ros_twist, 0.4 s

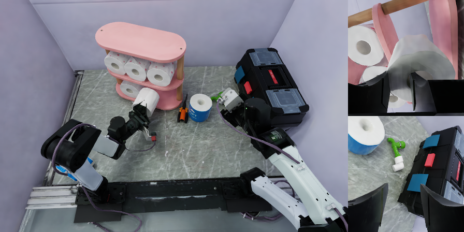R 271 -260 230, 89 11 -44, 38 -70 60, 55. L 357 120 148, 75 -66 -8, 11 24 -97, 28. Camera -155 12 860, 53 -3 -85, -4 -100 1

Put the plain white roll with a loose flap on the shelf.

right_twist: {linear: {x: 0.000, y: 0.000, z: 0.000}, angular: {x: 0.00, y: 0.00, z: 0.00}}
right_gripper: {position: 0.055}
left_twist: {linear: {x: 0.108, y: -0.041, z: -0.022}, angular: {x: 0.01, y: 0.03, z: 0.00}}
left_gripper: {position: 0.000}
